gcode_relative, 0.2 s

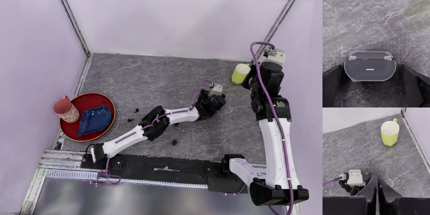R 304 -322 358, 92 -22 -32, -26 -96 -9, 0. L 411 -250 19, 91 -23 -35, -24 -97 1, 83. Camera -191 6 919, 50 3 -87, 7 -100 1

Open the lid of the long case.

T1 G91 G1 X-0.2 Y0.0 Z-0.3
T2 G91 G1 X-0.2 Y-0.3 Z1.2 A0.0 B0.0 C0.0 S83.6
